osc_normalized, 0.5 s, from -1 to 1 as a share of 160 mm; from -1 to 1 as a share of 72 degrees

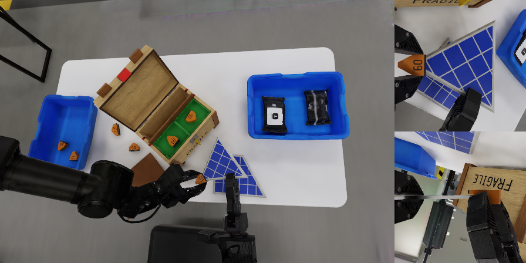R 329 -178 115, 99 13 5, -9 31 94, 5. L 314 -73 88, 28 -52 -81, -80 -59 11, 32. Camera 296 -199 855, 23 18 -96, 6 -98 -17

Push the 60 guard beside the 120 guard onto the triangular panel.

[0.007, -0.008, 0.009, 0.000, -0.003, -0.003, 1.00, 0.014, -0.016, 0.001, 0.001, 0.002, 0.000, 0.15]
